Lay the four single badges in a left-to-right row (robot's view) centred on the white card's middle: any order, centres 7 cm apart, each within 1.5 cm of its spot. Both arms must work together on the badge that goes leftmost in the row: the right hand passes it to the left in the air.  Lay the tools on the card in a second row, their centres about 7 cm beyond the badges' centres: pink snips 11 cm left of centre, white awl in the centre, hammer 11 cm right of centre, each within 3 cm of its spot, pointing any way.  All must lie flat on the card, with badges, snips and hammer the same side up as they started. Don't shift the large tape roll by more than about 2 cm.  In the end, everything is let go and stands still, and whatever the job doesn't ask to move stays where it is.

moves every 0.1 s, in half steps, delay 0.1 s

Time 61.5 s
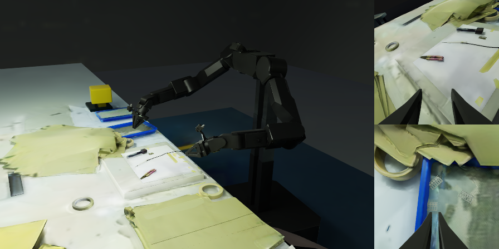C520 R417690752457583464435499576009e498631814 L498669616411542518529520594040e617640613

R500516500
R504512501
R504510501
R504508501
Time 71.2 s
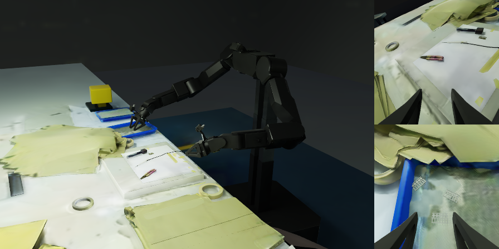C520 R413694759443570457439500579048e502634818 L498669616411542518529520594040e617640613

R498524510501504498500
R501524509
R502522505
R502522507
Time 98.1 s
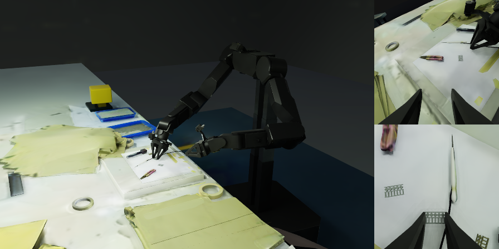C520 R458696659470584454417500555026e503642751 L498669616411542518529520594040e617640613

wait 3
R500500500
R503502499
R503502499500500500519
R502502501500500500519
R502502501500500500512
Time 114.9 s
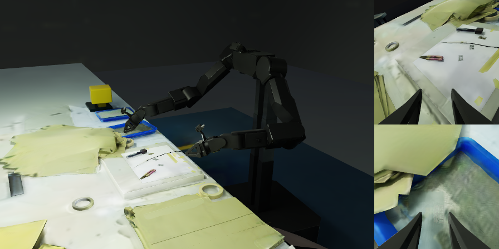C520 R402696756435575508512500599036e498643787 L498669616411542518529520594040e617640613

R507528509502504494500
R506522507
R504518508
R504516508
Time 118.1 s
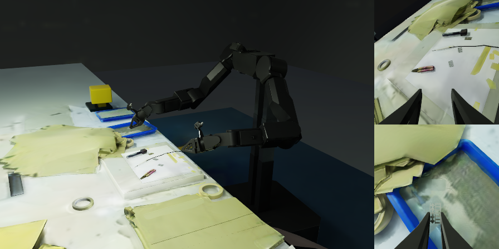C520 R412688753431573504503497600014e504648796 L495667625414540531545534582040e612638612

R526448465506476519500 L474486524493514508500
R529436455508472524500 L474492531489518507500
R524446464506478519500 L477492528494514504500
R531454458506474519500 L475488527493514508500
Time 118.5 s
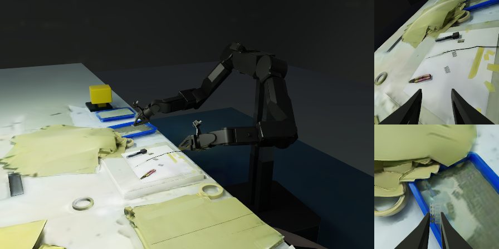C520 R419682747425566497490492599014e508649802 L491666630416539538553541574040e607638611

R534446453510468525500 L476490531488520508500
R543452448509466527500 L469488542488522508500
R542460445509466527500e516506521 L466484541486522510500
R542466445510464525500 L468486541488522508500
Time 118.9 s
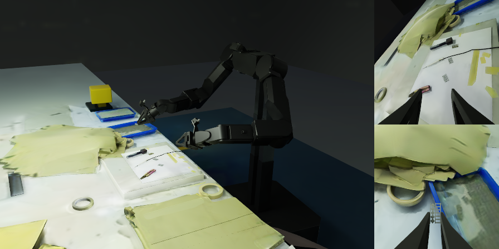C520 R426677739419556486472483595014e510650806 L488665636420539546560550562040e602637610

R542470450508466524500 L468486539486522508500
R541470453510466525500 L468486539486522508496
R542472451510466525500 L470484540488524508500
R542472451510466525500 L470486540488524508500
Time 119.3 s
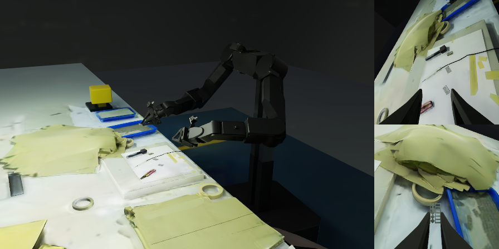C520 R433675730416546470455472585014e512651809 L484663644426540555566559546038e594635609

R544474450509466522500 L468488539486522508500
R543474452510466525500 L470488540486522510500
R544474450510466525500 L471486543486524510500
R546476451509466522500 L470486540486522508500
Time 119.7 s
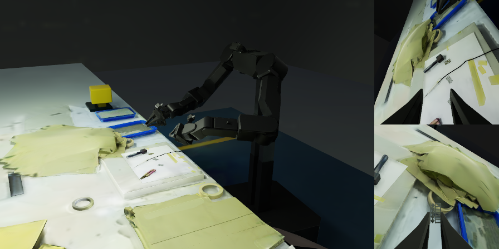C520 R441673720418536455442458570014e512649811 L480662651434542562569567529037e585632609

R543470452508466524500 L468484541486522508500
R542468451510466525500 L469486542486524508500
R540466451510466525500 L469486542486524508500
R538460450507466526500e485486501 L470486540486522508500
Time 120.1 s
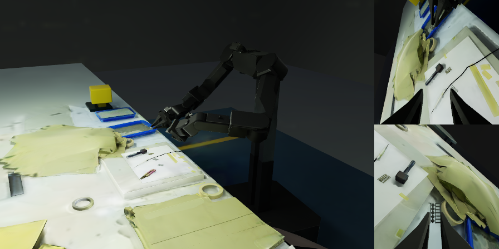C520 R450673712426530440435446553014e511648812 L475661659443545569569572510037e576629610

R540464451507466526500e485486499 L470484540486522510500
R541468453506466524500 L470486540486522510495
R542468450507464526500 L470488540486522508495
R536466454507468526500 L470494551489518507500
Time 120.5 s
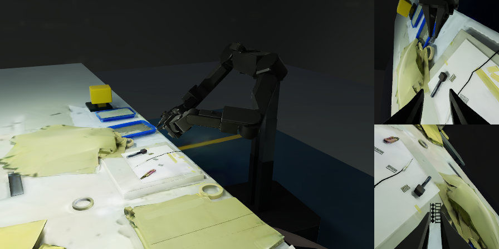C520 R458671702438524425433433533014e508646811 L471659666451549573565576492033e567625612

R535470458507470522500 L472500558492514505500
R522474474503480514500 L484502543494508504500
R512476485502490511500 L487504536
R510478489500492511500 L487504534
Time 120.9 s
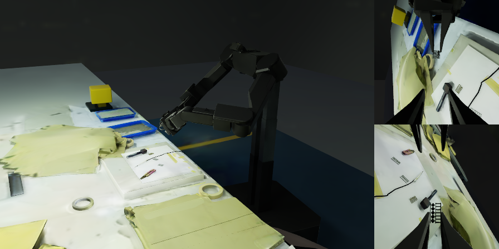C520 R463669696448522418436426521014e505643810 L468660675456551574562577484032e560624615

R513480488499490508500 L491506541
R510478489499492508500 L494508545500506500500
R508478490501494509500 L496510533
R508478490500494506500 L497508520e493514514
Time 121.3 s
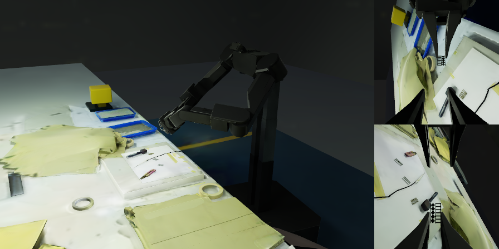C520 R464669695450522416437424518014e505643810 L466660680456551574561578483032e557625618

R508478490500494506500 L496508516e495516513
R505478491498494506500 L496506522
R505478491498494506500 L498510523
R505480493498496506500 L498510523
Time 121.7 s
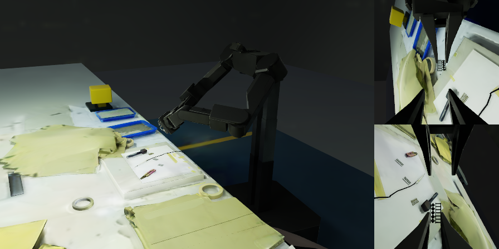C520 R464669695450522416438424517014e504642809 L465661683456552574560578482032e556627619

R505478493498496506500 L497510518
R506484496 L500510513
R505488498 L499508508
R502496501 L500508504
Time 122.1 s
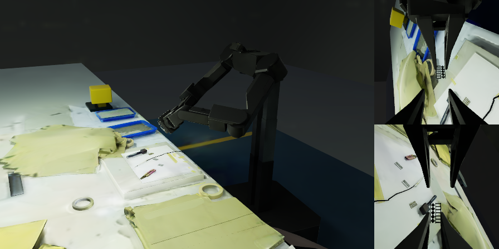C520 R465667694451520415439423517014e504642809 L465662685456551574560578482032e555628620

L500508504
L500508504
L500508504
L500506504
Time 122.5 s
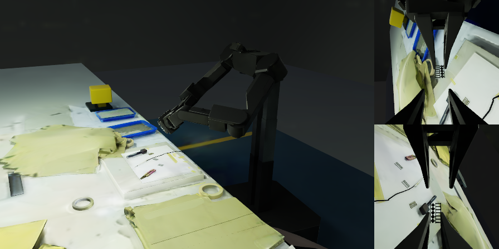C520 R465666694451520415439423516014e504642809 L465662685456551574561578482032e555628621

hold
hold
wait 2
L499506508
L498512516
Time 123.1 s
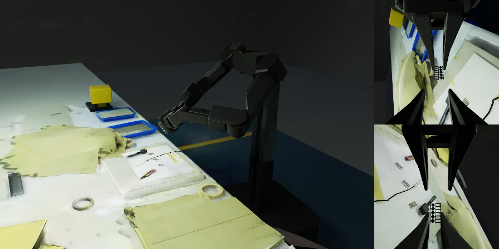C520 R465666694451520415439423516014e504642809 L465663686456551574561577482032e555629621

L499514521
L499510515
L498508510
L500508513
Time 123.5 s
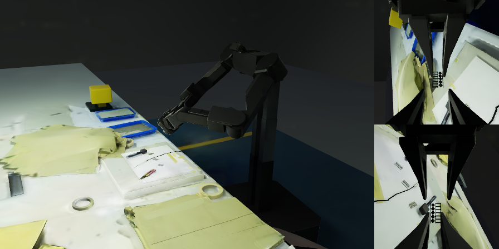C520 R465666694451520415439422516014e504642809 L464664689456551574561578482032e554630623

L500506511
L502506511
L502506507
L502506507
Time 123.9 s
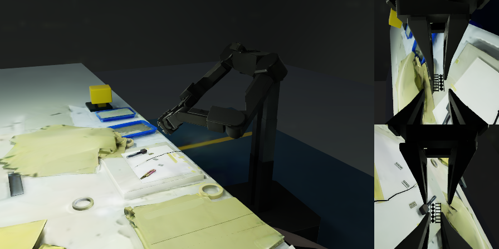C520 R465666694451520415439422516014e504642809 L464665690456551574561578483032e554631624

L501506509
L502506505500500500477
L503504503500500500477
L503504503500502500488
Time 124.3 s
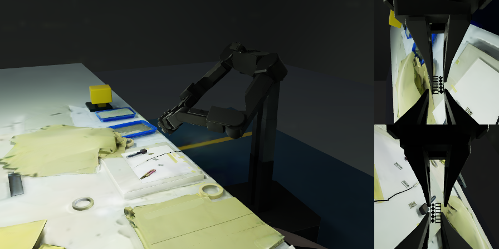C520 R465666694451520415439422517014e504642809 L464665691455551574560578483017e553631624

L503502503500502500495
L502502501498500499495
L502502501498500499495
L501500503500502500504
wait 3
R500500500500500500522
R500500500500500500522
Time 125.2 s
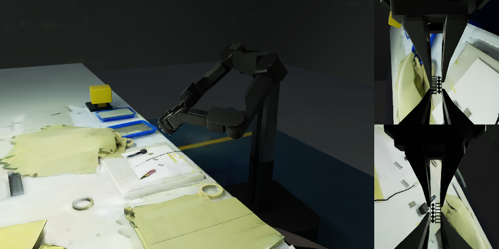C520 R465666694451520415439422517018e504642810 L464666691456551574561578483014e554631624

R501500498500500500513 L498496499
L497494497
L497494497
L497494497
R497506520 L499496497
R491514541 L499496497
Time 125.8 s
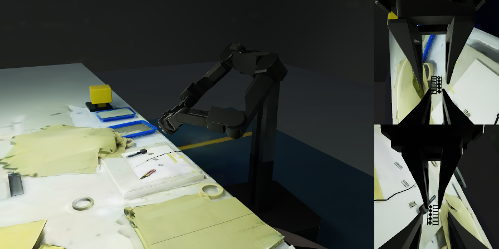C520 R465666694452520415439422516034e504641810 L464667692456551574561577482014e554631624

R485522558502506494500 L503486469505492498500
R483530564502512488500 L507478441508486496500
R493520542499508491500 L509482441507486498500
R489512530497512484500 L514496445511480493500
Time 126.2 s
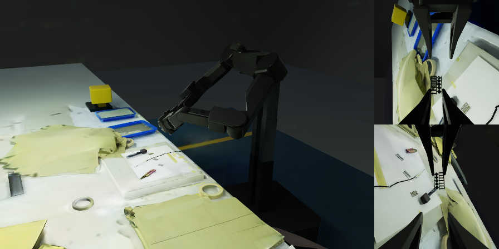C520 R463670703451522416437424517034e505640815 L464663685453550573562577487014e556631622

R483510528496520475500 L519500460519476488500
R483508528497524473500 L520504458519472488500
R488510526496524471500 L517502449519468488500
R488508521494522470500 L516500451521468489500
